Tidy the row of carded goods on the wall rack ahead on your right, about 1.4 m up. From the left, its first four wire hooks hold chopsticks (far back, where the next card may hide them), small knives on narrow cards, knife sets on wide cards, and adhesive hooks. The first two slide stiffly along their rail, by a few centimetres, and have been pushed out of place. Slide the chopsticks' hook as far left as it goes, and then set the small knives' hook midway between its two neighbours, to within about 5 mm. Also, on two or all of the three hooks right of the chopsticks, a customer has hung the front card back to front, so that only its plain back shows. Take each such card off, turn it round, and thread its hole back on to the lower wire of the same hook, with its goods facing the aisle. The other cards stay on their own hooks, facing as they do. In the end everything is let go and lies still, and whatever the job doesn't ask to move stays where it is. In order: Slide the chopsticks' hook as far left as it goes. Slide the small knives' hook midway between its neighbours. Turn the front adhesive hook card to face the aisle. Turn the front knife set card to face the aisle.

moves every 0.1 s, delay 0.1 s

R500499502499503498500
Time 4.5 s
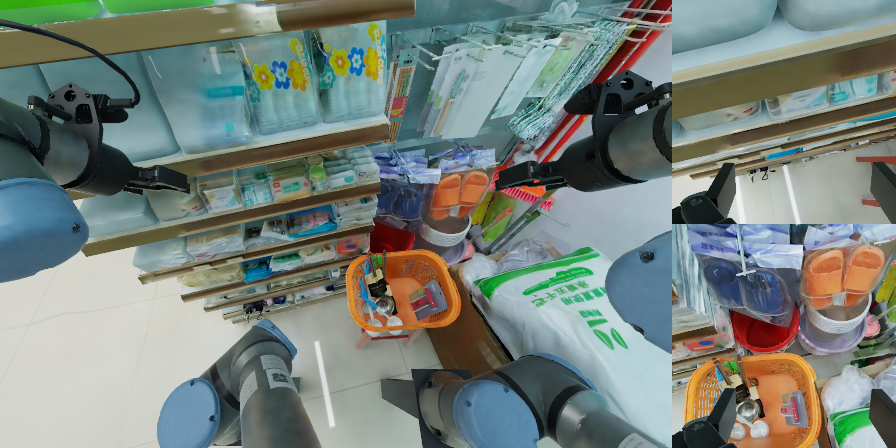C556 R589584322502587549600499498087 L415586326499588548600501501088

R500499503498506495500
R500496508499512489492
R501495511500517484492
R500493514507519481486
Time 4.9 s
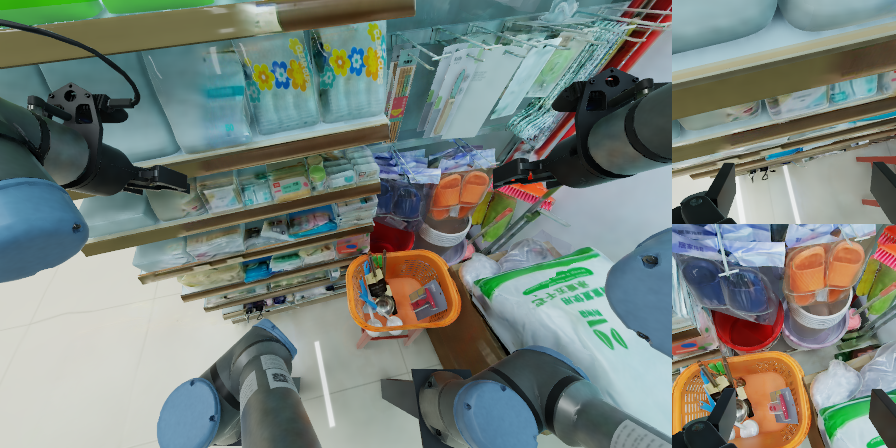C556 R590584324519586547598487484080 L415586326499588548600501501088

R500493514512518481494
R500493514519513482488
R500493513522510483494
R500493513526506486489
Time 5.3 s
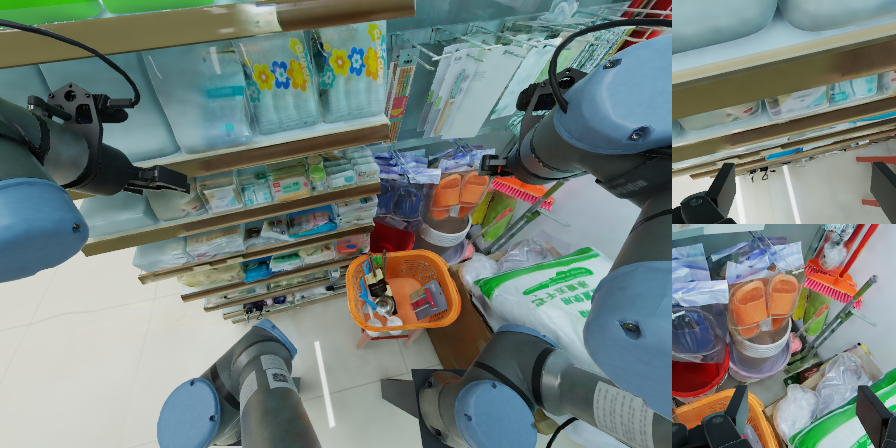C556 R590581329548568556587470461068 L415586326499588548600501501088

R499493513527503488495
R499493512528499489490
R498493511528497490495
R498493511529496491490
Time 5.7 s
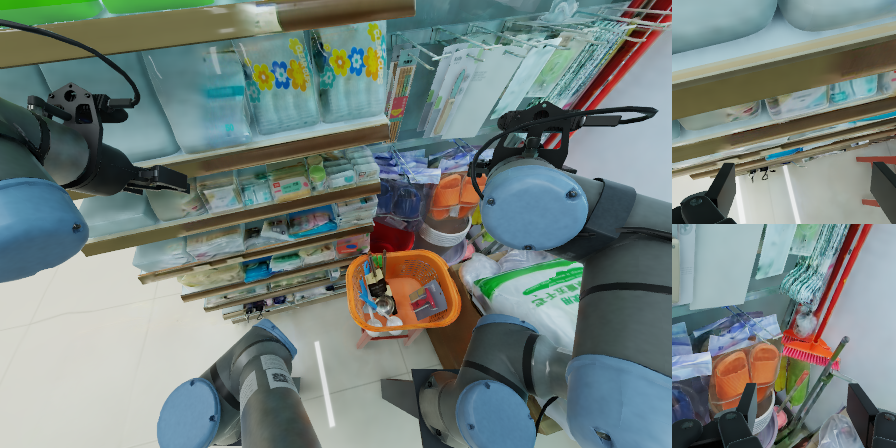C556 R590579334556536574583473450058 L415586326499588548600501501088

R499493512529495491495
R499493512529495491490
R499493511529495491494
R498493511529494493489
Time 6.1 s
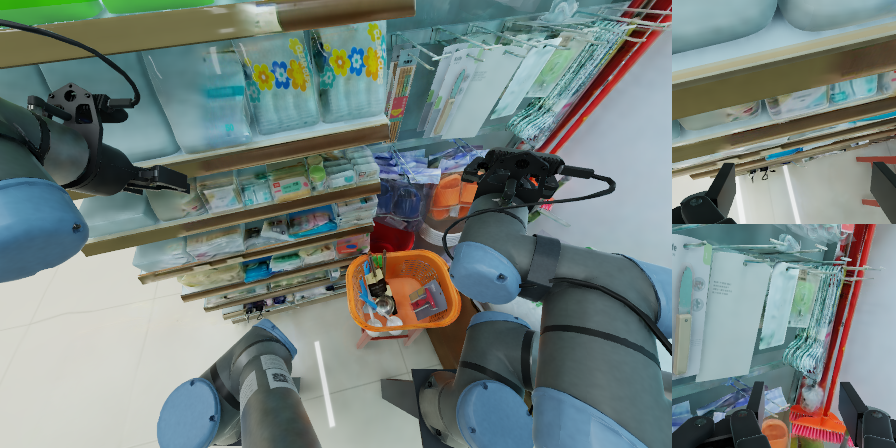C556 R589576338553500585583483447048 L415586326499588548600501501088

R498492512529493493493
R497492514527489493487
R497493515526487493492
R497493517521480495484
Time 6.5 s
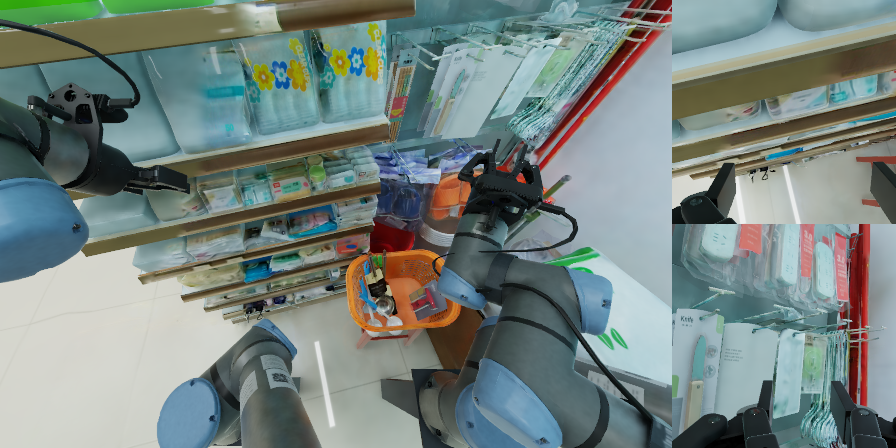C556 R588573343541464584589493454034 L415586326499588548600501501088

R496493518516476496491
R496493519505472498482
R496493519497471499490
R497493518487472501484
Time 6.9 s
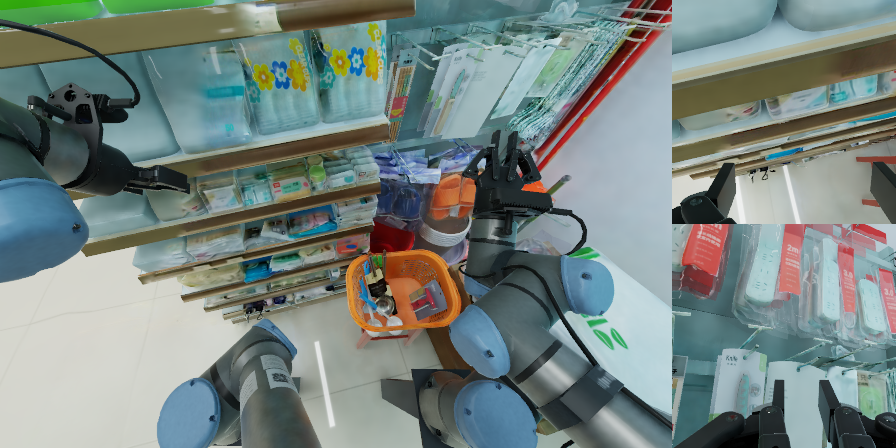C556 R587571349510454588599494485016 L415586326499588548600501501088

R497495517483475502492
R497495515480479503487
R497496514479481502493
R498497510483486501492
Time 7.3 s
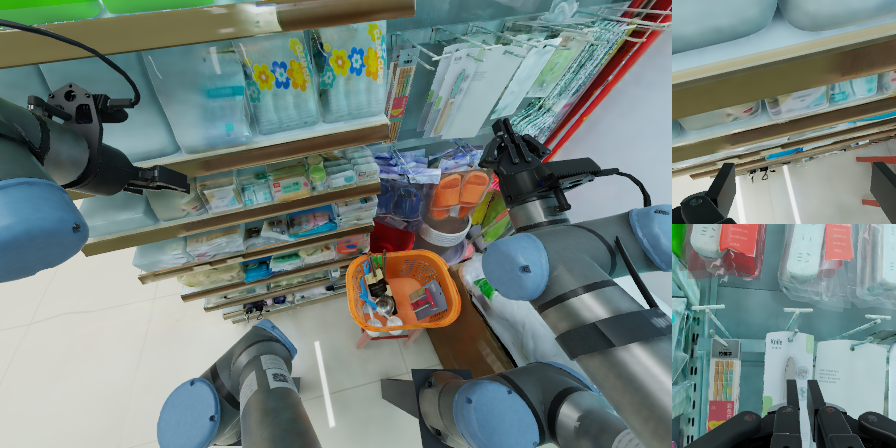C556 R585569355484477596599497516003 L415586326499588548600501501088

R499497507488491501500
R500499503495496501500
R500498502
hold
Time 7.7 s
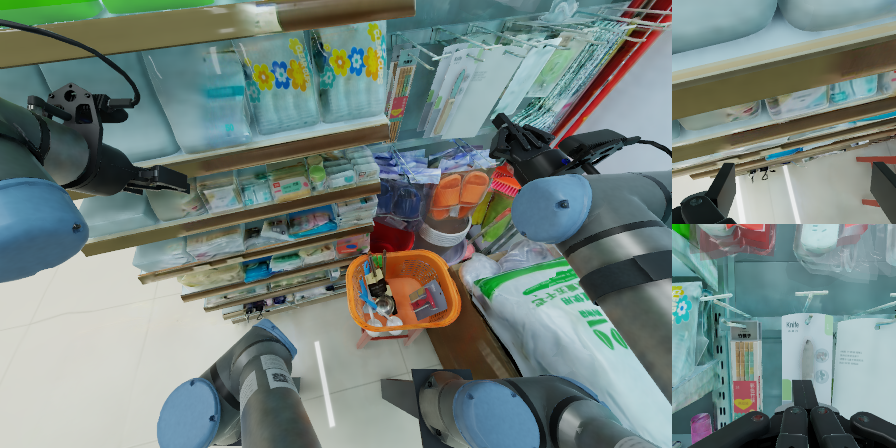C556 R585569357476486596597500524001 L415586326499588548600501501088

hold
hold
R495497506
R489495511
R475488524
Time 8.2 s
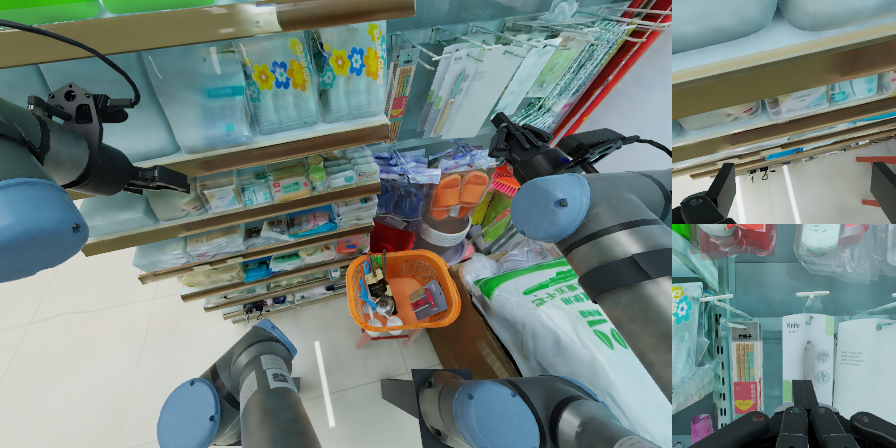C556 R583568359476486596597501524001 L415586326499588548600501501088

R466484534
R458480542
R458480543
R463483541
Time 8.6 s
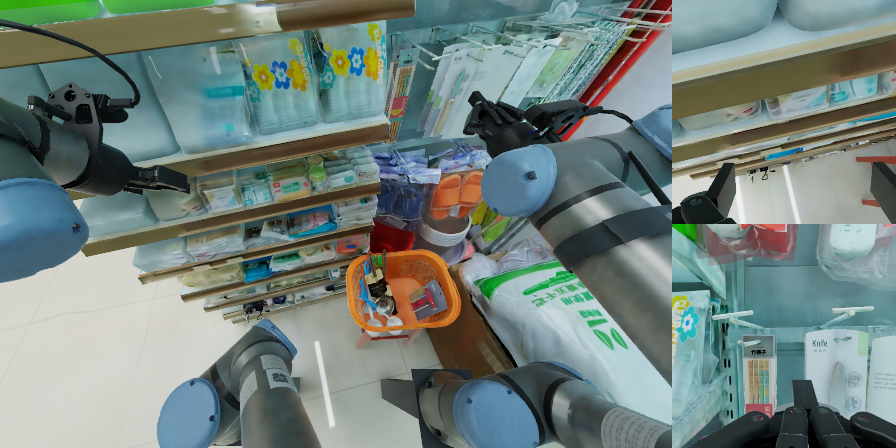C556 R570561373476486596597500524001 L415586326499588548600501501088

R470487540
R481492537
R487495535
R488498521
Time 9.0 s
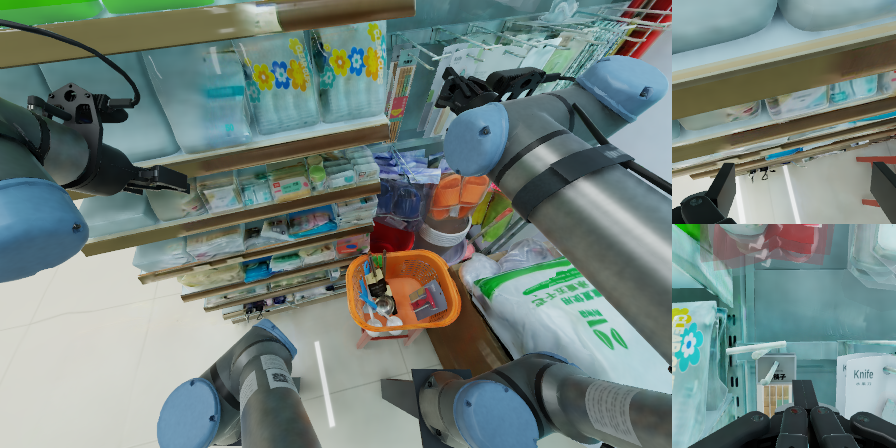C556 R561558386476486596597500524001 L415586326499588548600501501088

R484499510
R480499500
R480499498
R479499496
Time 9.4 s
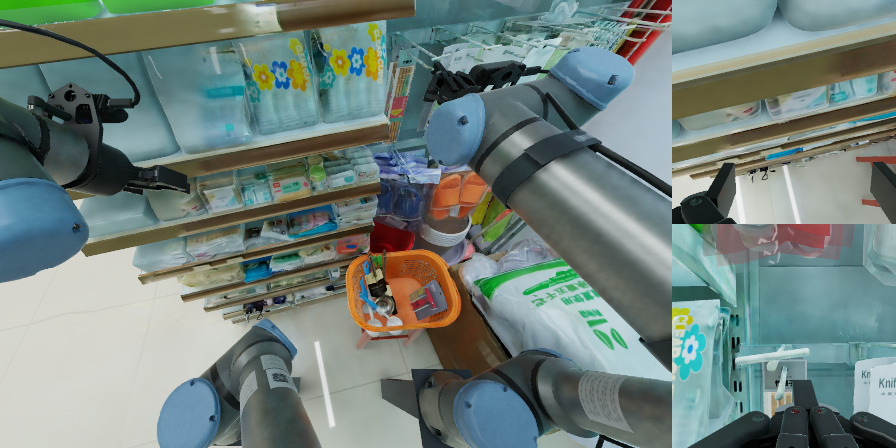C556 R555558389476486596597500524001 L415586326499588548600501501088

R479500495
R483500496
R486500496
R492499498
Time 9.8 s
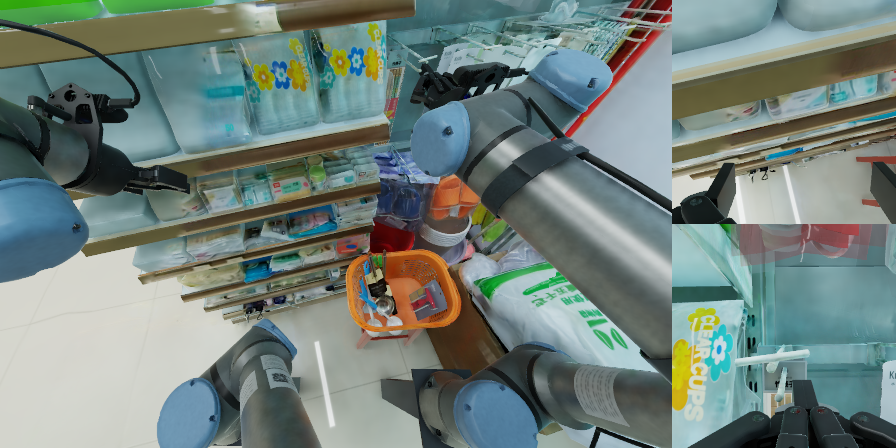C556 R549558388476486596597500524001 L415586326499588548600501501088

R494499498
R497499499
R497499499
R497499499
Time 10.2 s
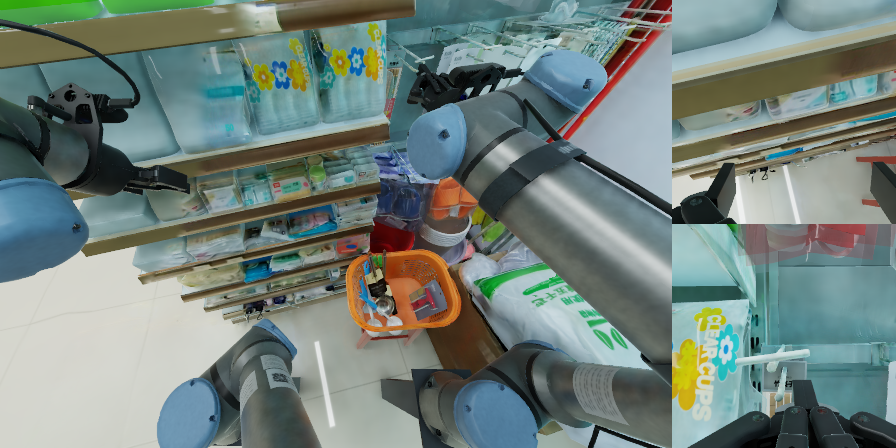C556 R548558387477486596597500524001 L415586326499588548600501501088

R497499499
R497499499
R497499499
R497499499
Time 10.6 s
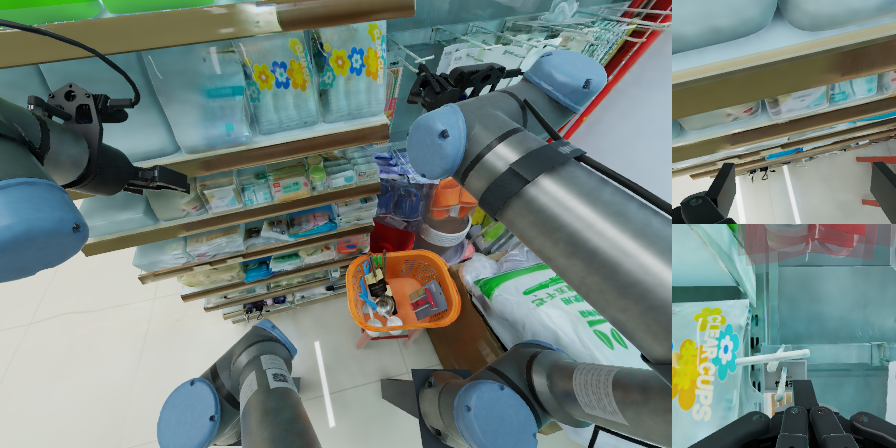C556 R548558387477486596597500524001 L415586326499588548600501501088

R497499499
R497499499
R497499499
R497499499
R497499499
R497499499
R504499496
R511499494
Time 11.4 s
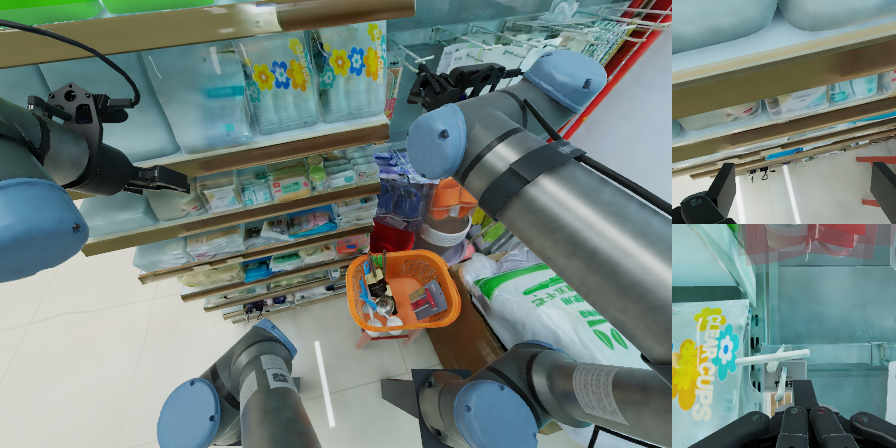C556 R548558387476486596597500524001 L415586326499588548600501501088

R529499487
R543499483
R555498482
R557498486
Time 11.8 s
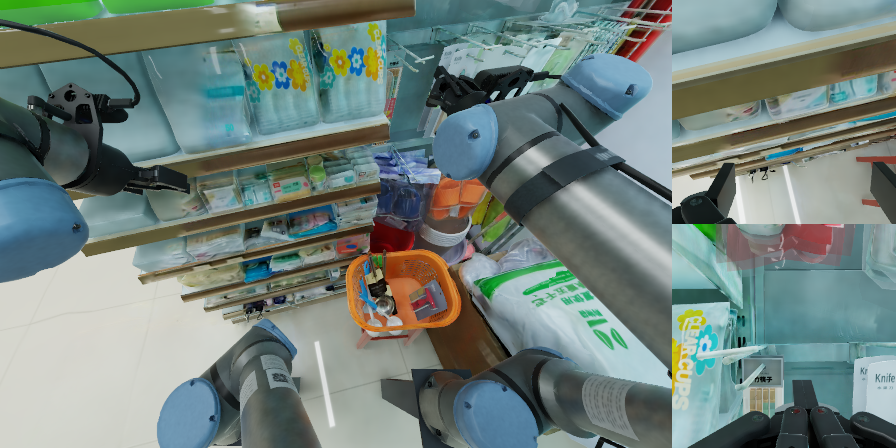C556 R562557382476486596597500524001 L415586326499588548600501501088

R556499497
R553500506
R547500512
R543500512
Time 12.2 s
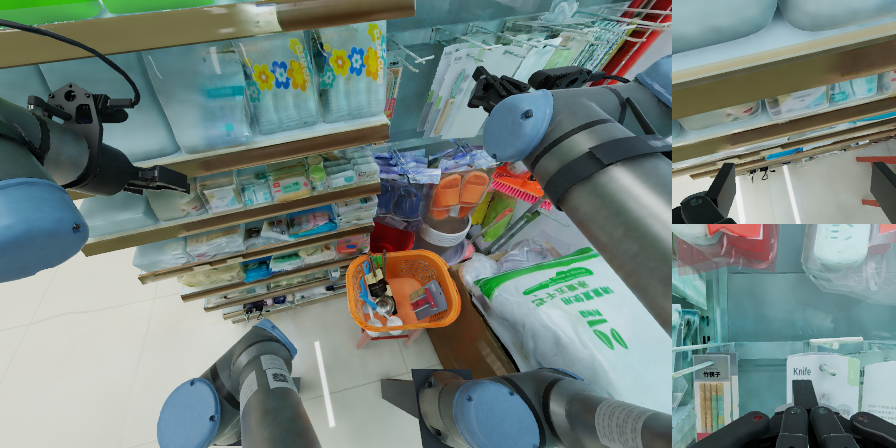C556 R582557383476486596597500524001 L415586326499588548600501501088

R530499518
R521498524
R505498529
R497498529
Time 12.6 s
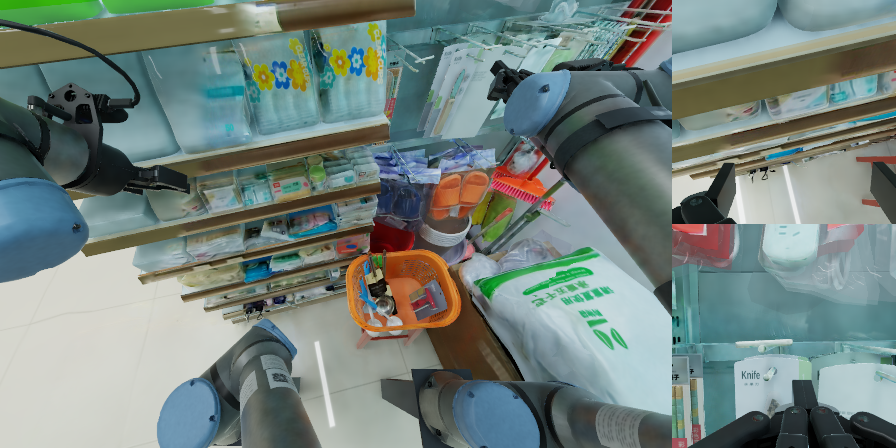C556 R591557390476486596597500524001 L415586326499588548600501501088

R487499519
R483499509
R481500500
R482500497
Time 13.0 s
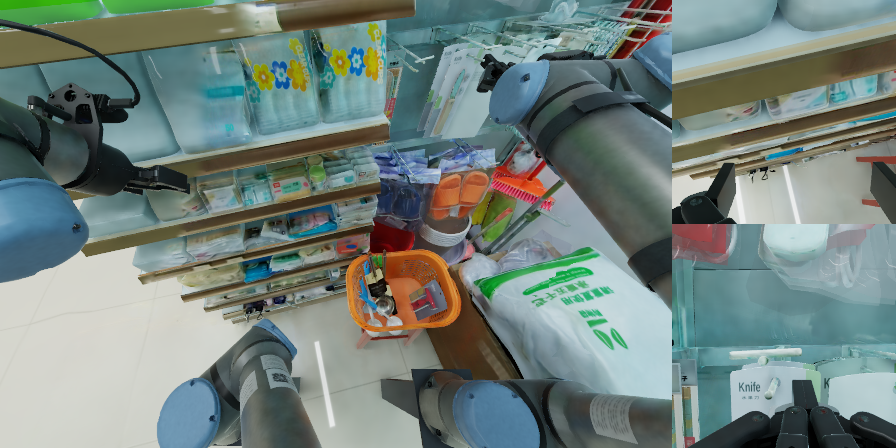C556 R585557396476486596597501524001 L415586326499588548600501501088

R485500496
R487500497
R491500498
R494500498
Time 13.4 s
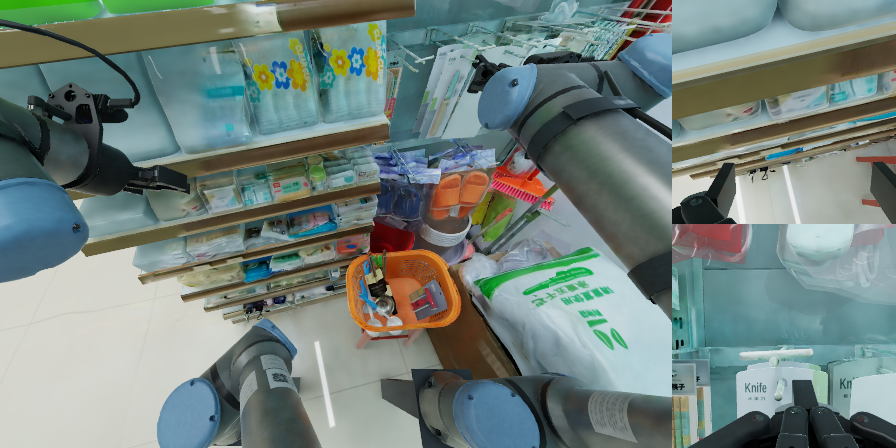C556 R581557395476486596597501524001 L415586326499588548600501501088

R497500499
R498500499
R498500499
R498500499
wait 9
R501500498
R504500497
R510502484
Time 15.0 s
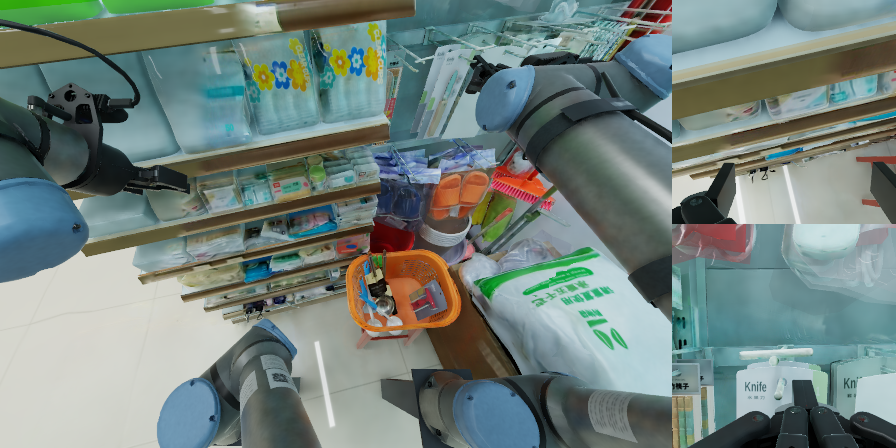C556 R581557394476486596597500524001 L415586326499588548600501501088

R516503471
R530514471500496512514
R541523479500491524508
R552535493500486538519
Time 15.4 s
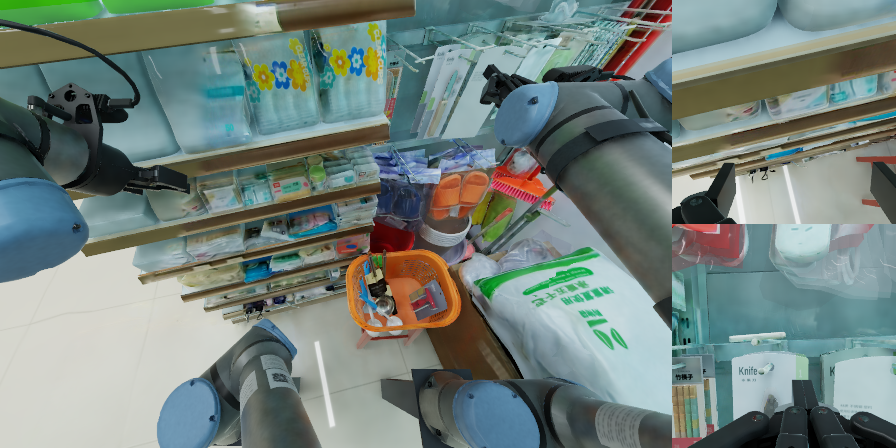C556 R591561385473483595595514529012 L415586326499588548600501501088

R555539501500484543508
R558543507499483546523
R558542507499483546513
R558542507499483546524
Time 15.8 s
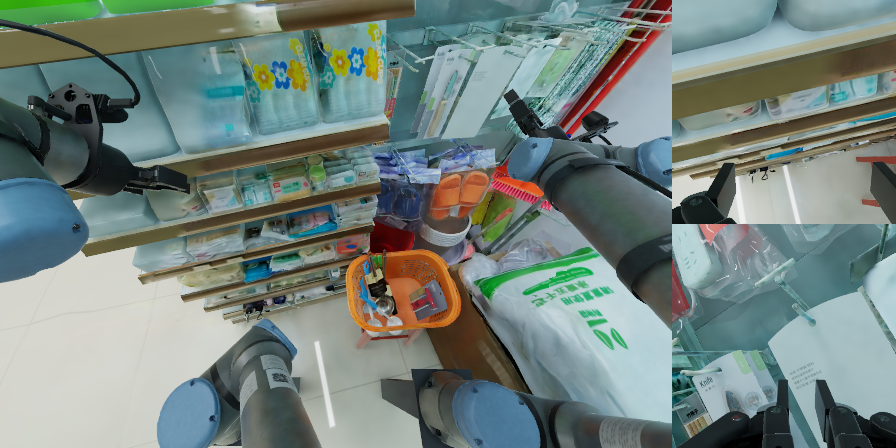C556 R611575386469465588565560547031 L415586326499588548600501501088

R558542507499483546513
R555543510499483544523
R552542512499484542511
R538538524500487534516
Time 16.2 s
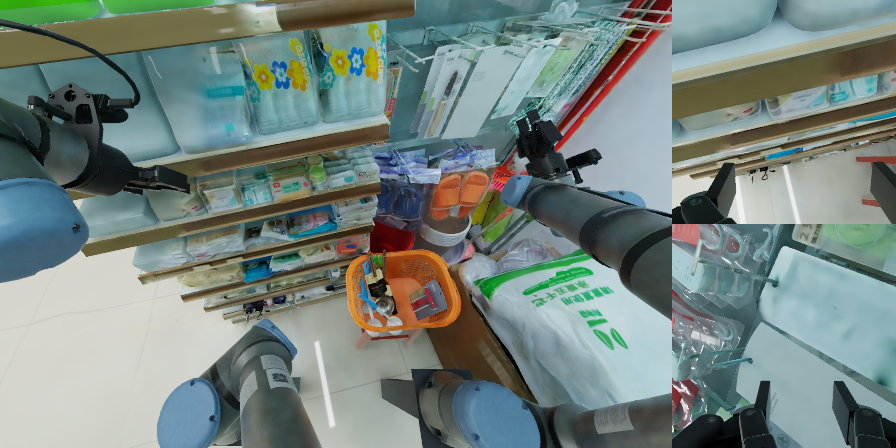C556 R632591390475449582510583554054 L415586326499588548600501501088

R526533534500490526506
R507525542500495513506
R497519543500498506500
R492511533
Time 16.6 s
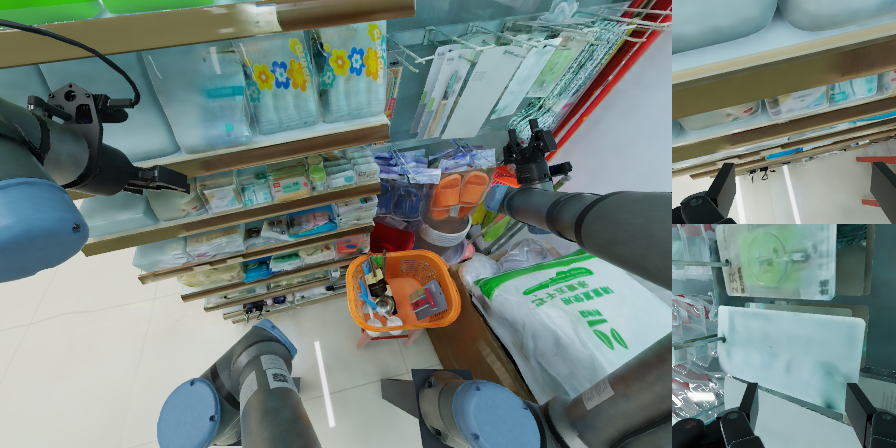C556 R637601404480444580486583554061 L415586326499588548600501501088

R494508523
R497504510
R499502505
hold
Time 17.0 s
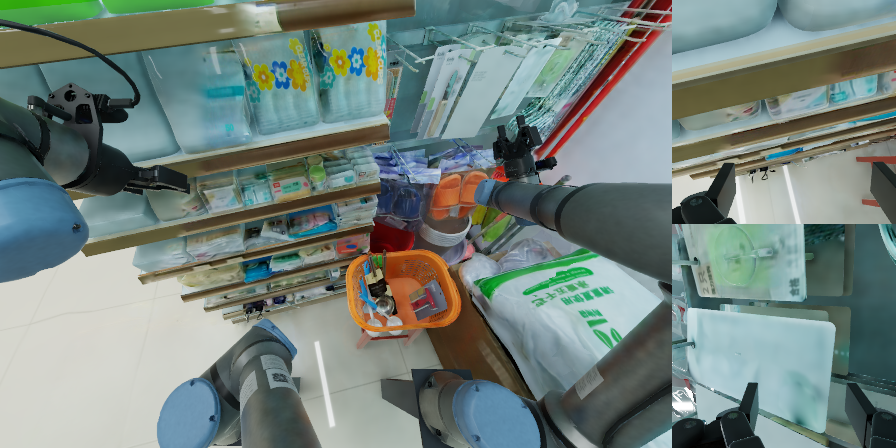C556 R636603409480444580486583554061 L415586326499588548600501501088

hold
R499498502
R499497505
R497492510
R495487514
R494486517
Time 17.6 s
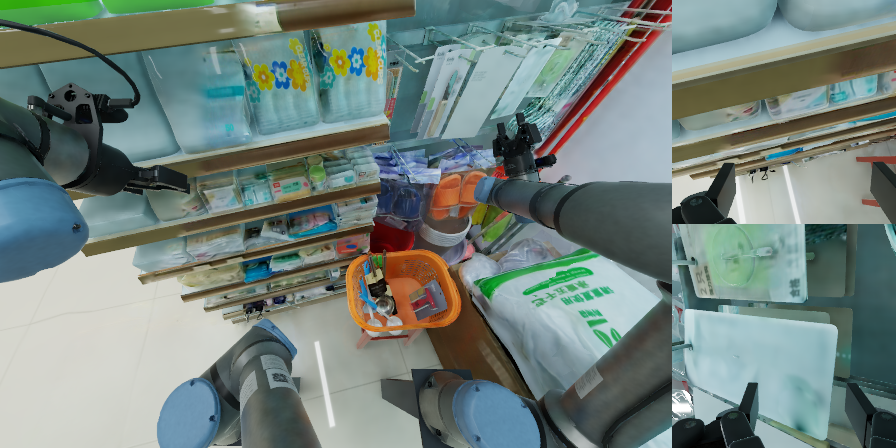C556 R635601412480444580486583554061 L415586326499588548600501501088

R495486517
R496488515
R497492513
R499496505
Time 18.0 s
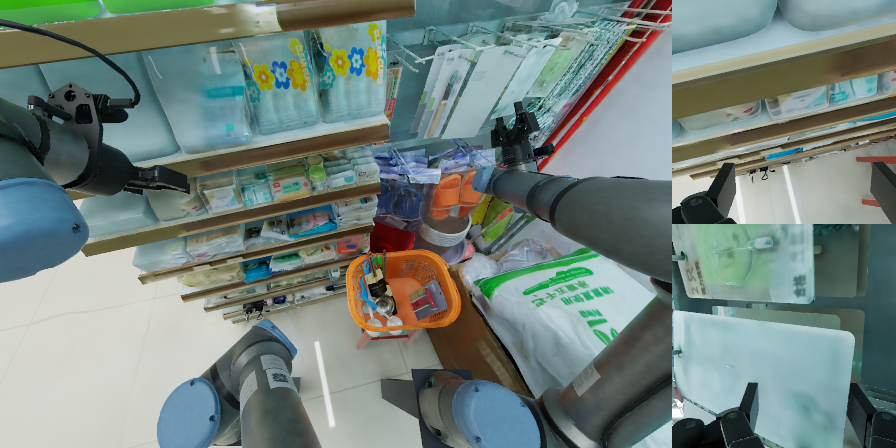C556 R633596418480444580486583554061 L415586326499588548600501501088

R500498499
R502500490503500500500
R504498484505500501500
R506499476509500502500
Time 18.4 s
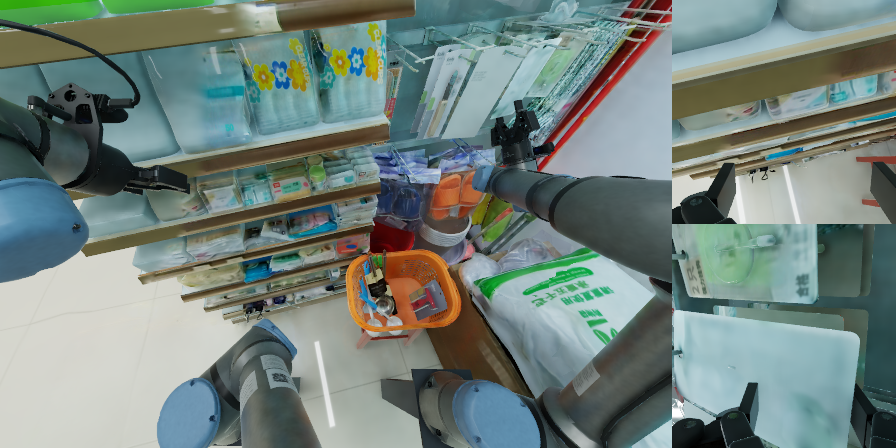C556 R634595416480441578486581557061 L415586326499588548600501501088

R507500472510500503500
R507502473512500503487
R507505477512500503487
R505506481512500503473
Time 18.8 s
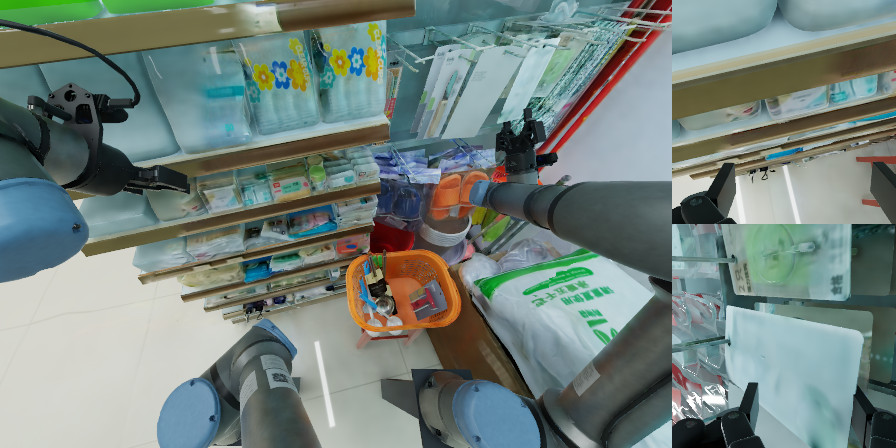C556 R636596406483430569483571568048 L415586326499588548600501501088

R505505483511500503485
R504504485511500503471
R503503486511500503484
R502501488512500503472
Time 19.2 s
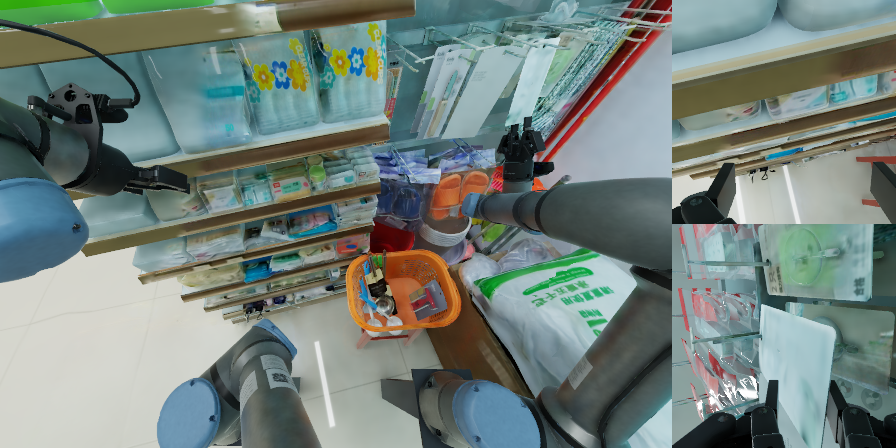C556 R638597400486420558481560578020 L415586326499588548600501501088

R503500489511500503486
R502499493509500502482
R501499495506500502494
R500499498503500501495
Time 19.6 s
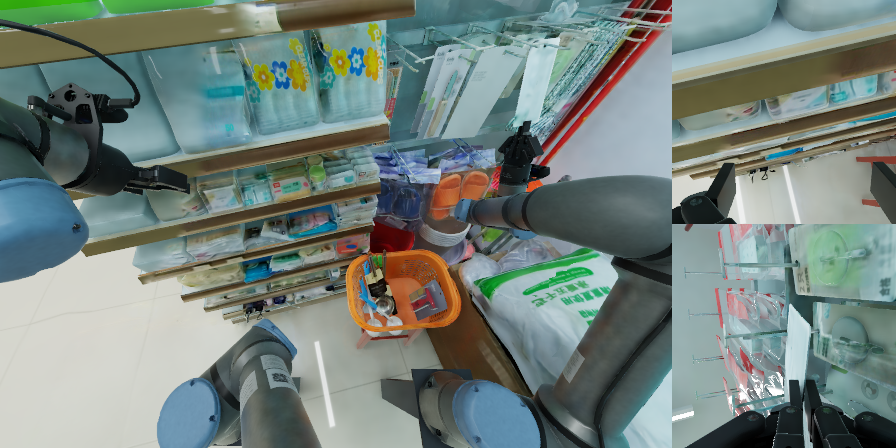C556 R639597397488413548479549584002 L415586326499588548600501501088

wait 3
R500499499
R501498498
R502497492
R503497487
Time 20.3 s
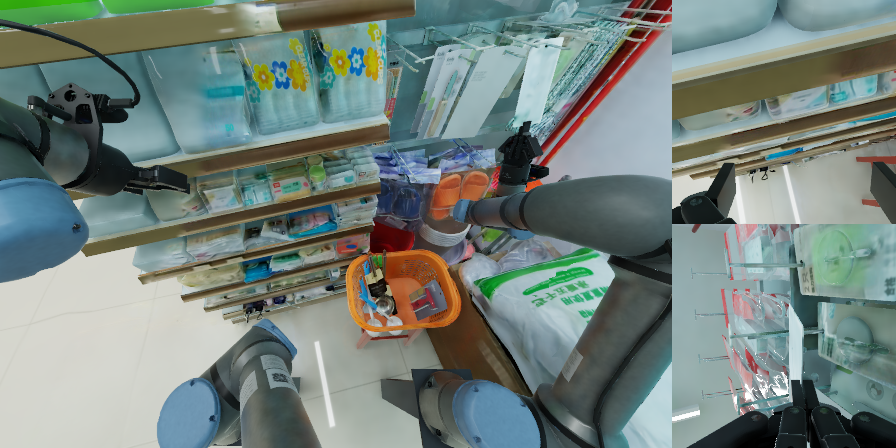C556 R639596396489413547479549585002 L415586326499588548600501501088

R503496482
R504497480
R504496479501500500498
R504497481
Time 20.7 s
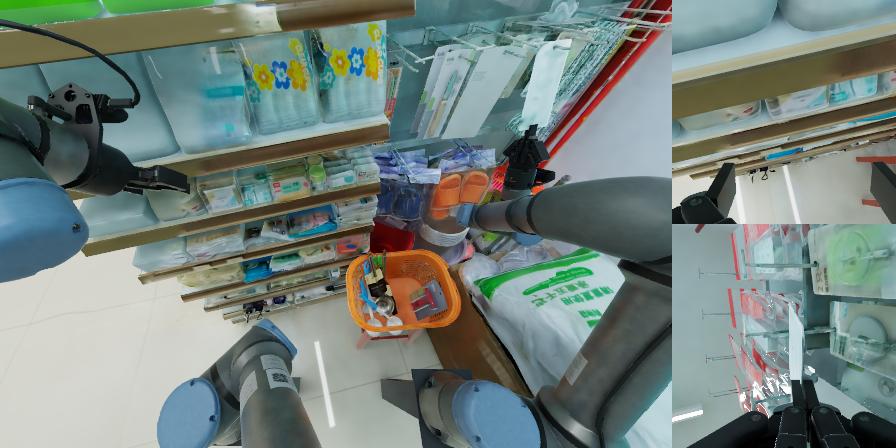C556 R640596389489412547479548585002 L415586326499588548600501501088

R503496485
R503496488
R502495489
R502496488501500500498
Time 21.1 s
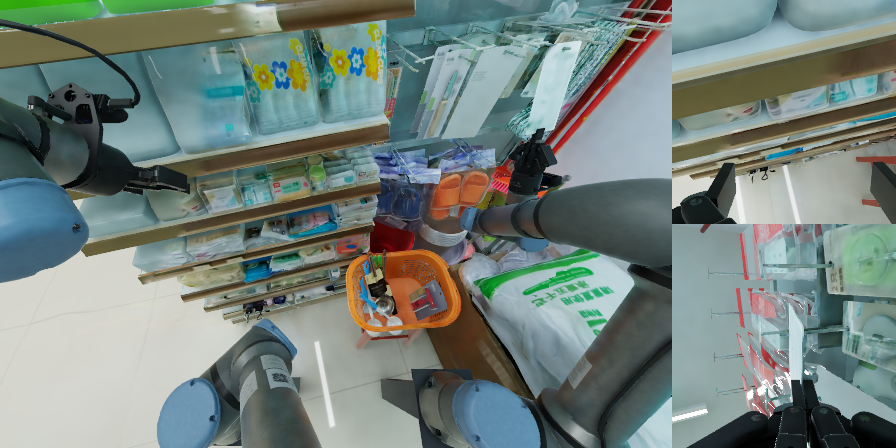C556 R641595385489412547479548585002 L415586326499588548600501501088

R504498483503500501498
R505500479504500501498
R507508476507518493498
R508516476509536485498
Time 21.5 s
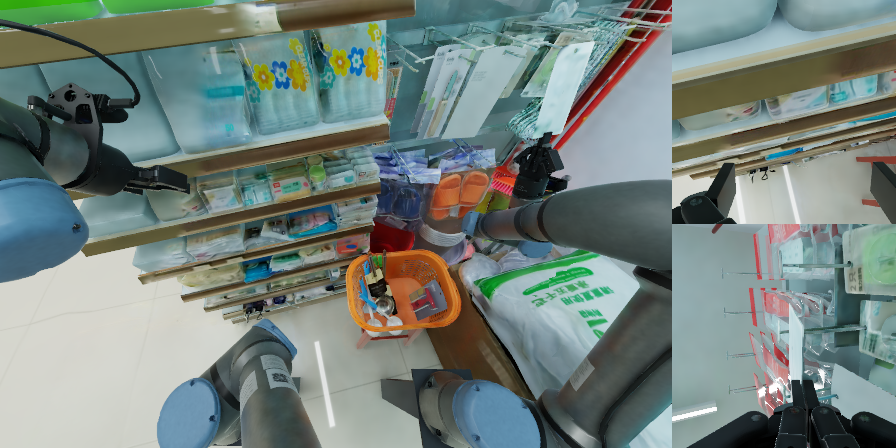C556 R643594377489410542483544588002 L415586326499588548600501501088

R506514485509552478498
R503507494508555477498
R500501500506558476498
R499501501506558476498
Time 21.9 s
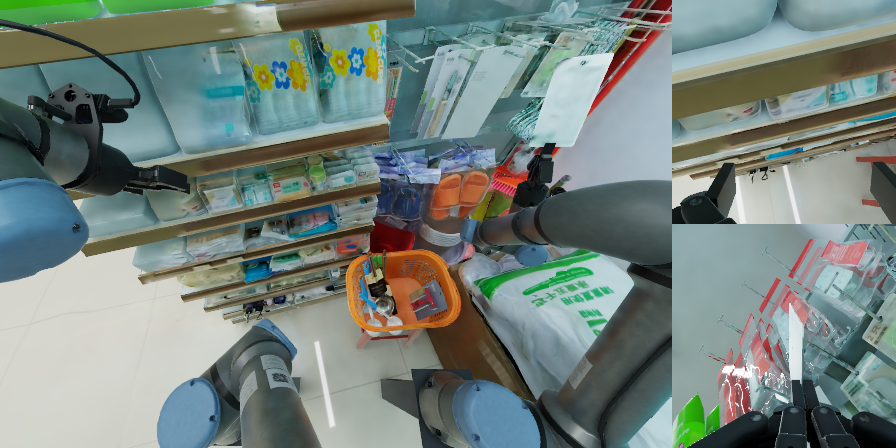C556 R644598374491408539556528578002 L415586326499588548600501501088

R499501501506558476498
R499500501506558475498
R500500500506558475498
R500501501506558475498
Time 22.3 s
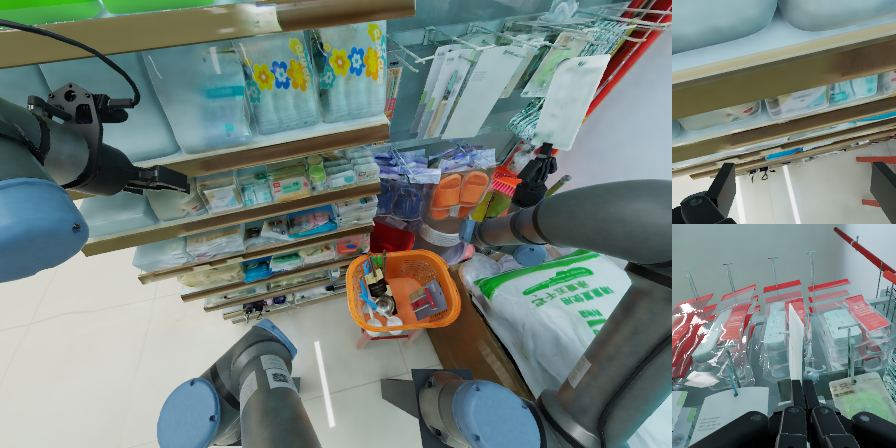C556 R644598374491408539598498517002 L415586326499588548600501501088

R500501500507558476498
R499501501507558476498
R499500502506557476498
R499499503505556476498
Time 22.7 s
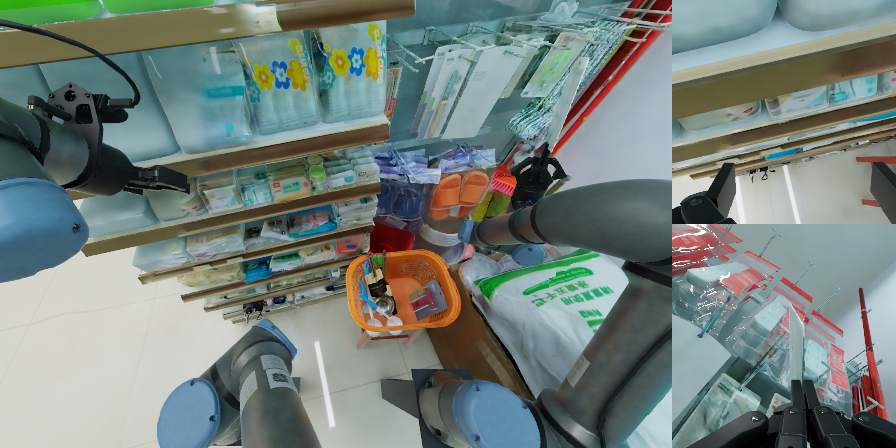C556 R644598374491408538578470446002 L415586326499588548600501501088

R500495509504548479498
R500491515503541482498
R500490514502528488498
R499492510502519492498
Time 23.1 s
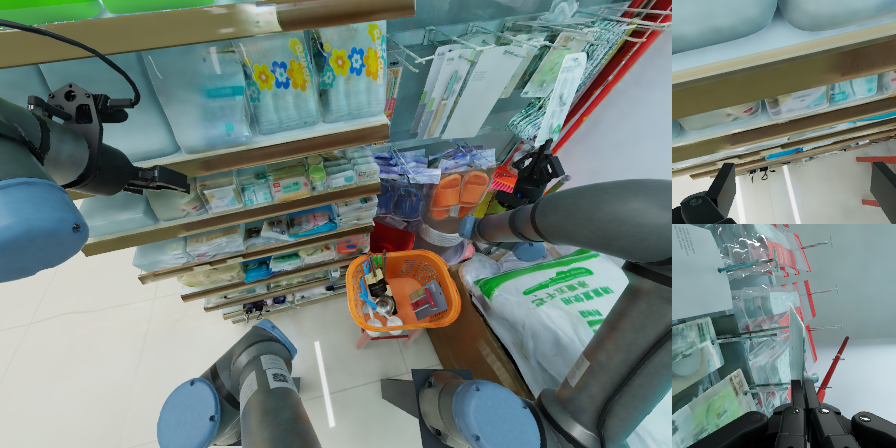C556 R644597379490409540529459414002 L415586326499588548600501501088

R500495504501508496498
R500497502500503498498
hold
hold
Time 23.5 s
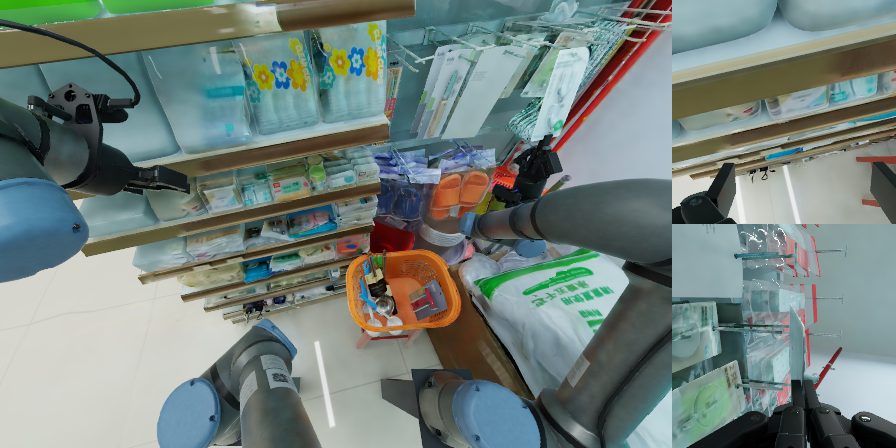C556 R644596380490409540522459412002 L415586326499588548600501501088

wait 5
R499499501
R499499503
R498498507
R497498511
R497499511
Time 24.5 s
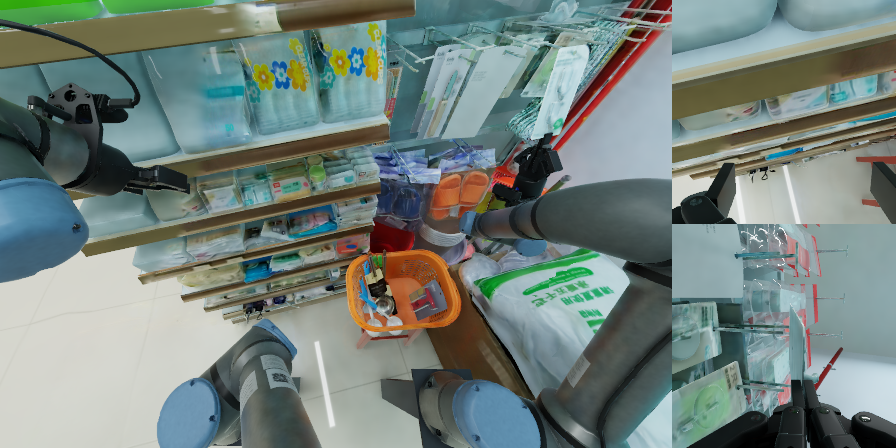C556 R644595382490409540522459412002 L415586326499588548600501501088

R497501509
R498503508
R498504509
R498504509
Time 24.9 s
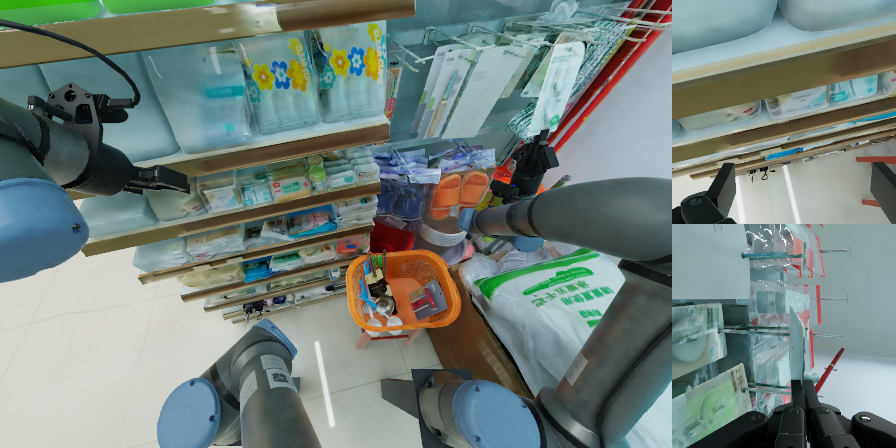C556 R643595385490409540522459412002 L415586326499588548600501501088

R498504509
R498504507
R499503506
R499502503
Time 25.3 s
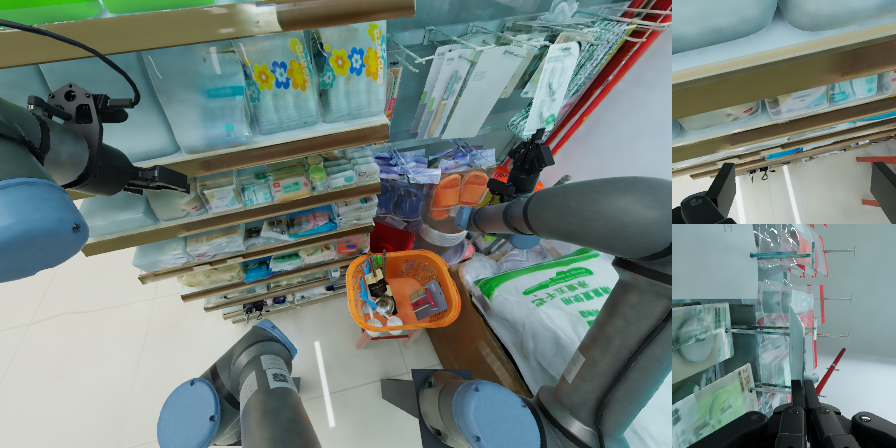C556 R642596387490409540522459412002 L415586326499588548600501501088

R500501502
R500502501
R500502501
hold
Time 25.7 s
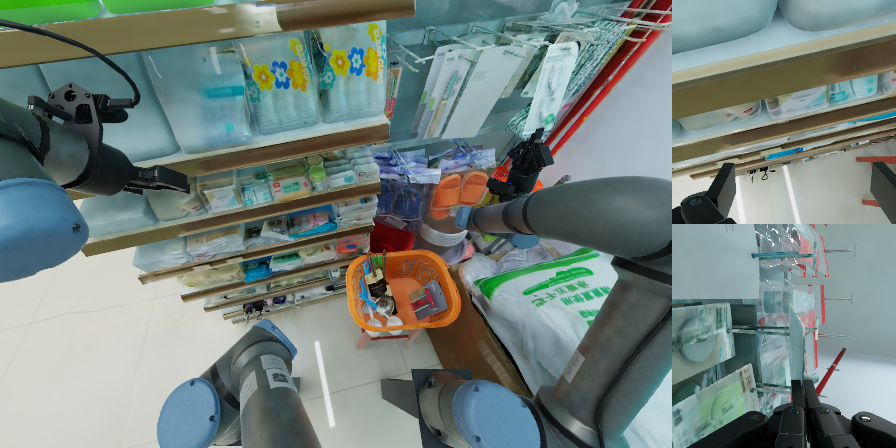C556 R642596387490409540522459412002 L415586326499588548600501501088

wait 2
R499501502
R499501504
R498501510499500499498
R498501515498500499498
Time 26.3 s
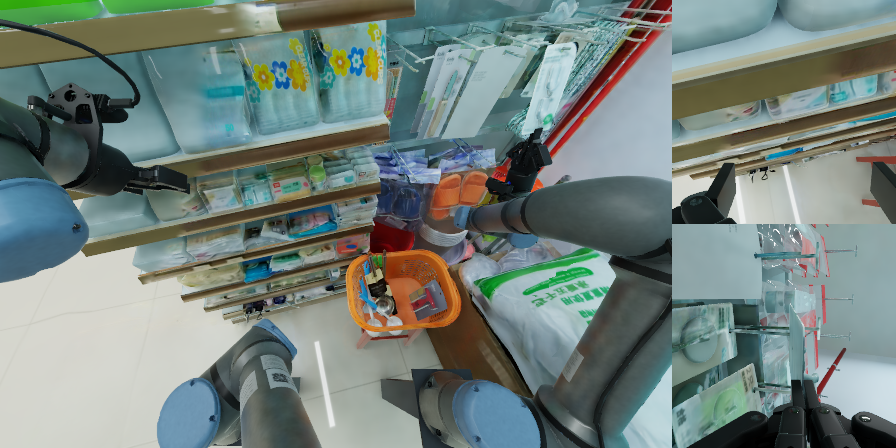C556 R642596389490409540522459412002 L415586326499588548600501501088

R497501519497500499498
R497501519497500499498
R497501519497500498498
R497501519497500498498
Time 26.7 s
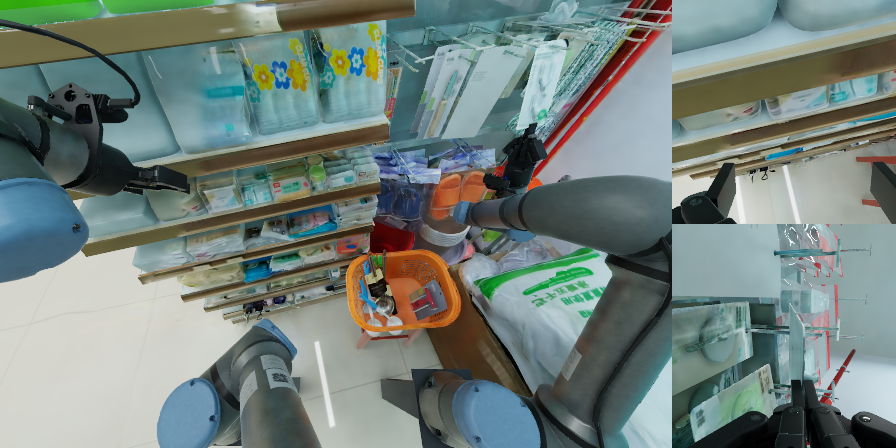C556 R641596396488411543521455413002 L415586326499588548600501501088

R498501513497500499514
R499501507498500499512
R499500501500500500528
R500498500500500500517
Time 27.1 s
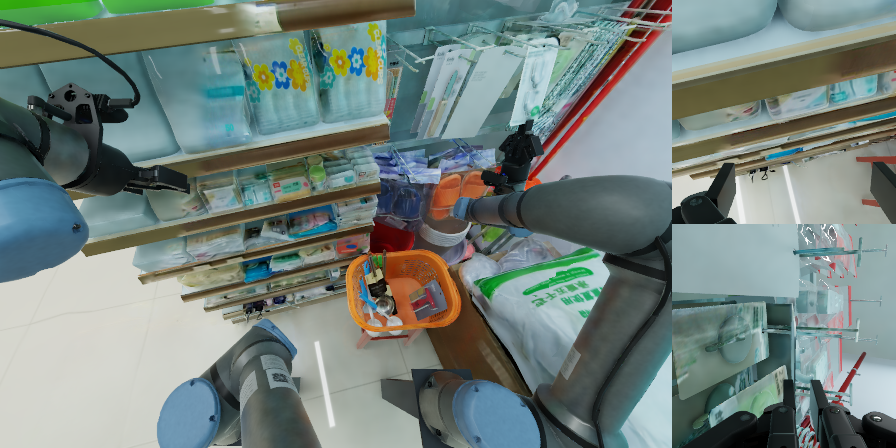C556 R640597399487412546521453414015 L415586326499588548600501501088

R500498500500500500531
R500499501500500500519
R498501507493500499520
R496504514485500497508
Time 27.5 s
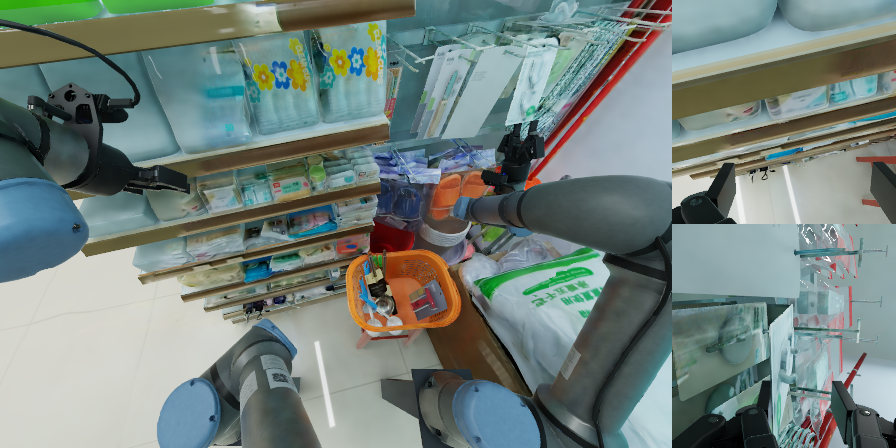C556 R640597400487413547521451415046 L415586326499588548600501501088

R493507522476500495500
R492508525473501494500
R492508527473501494500
R492508526476500494500
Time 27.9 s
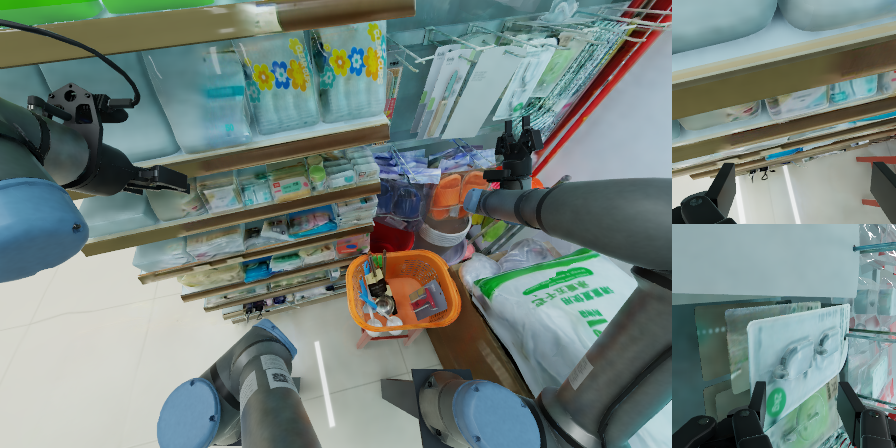C556 R637601409482435573516424436050 L415586326499588548600501501088

R494504520484500496500
R495502513491500497500
R498499506497500499500
R499498502
